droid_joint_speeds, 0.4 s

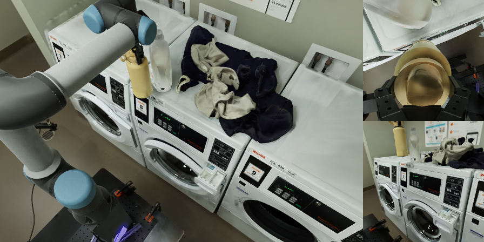R joints -176 -85 91 -96 -90 25, 514 168 301, 0 0 -100, -36 -93 0, 66. Camera -24 -442 1017, 45 32 -83, 58 -82 0

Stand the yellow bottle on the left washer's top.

[0.45, 0.42, -0.45, 0.05, 0.01, 0.04, 0.41]
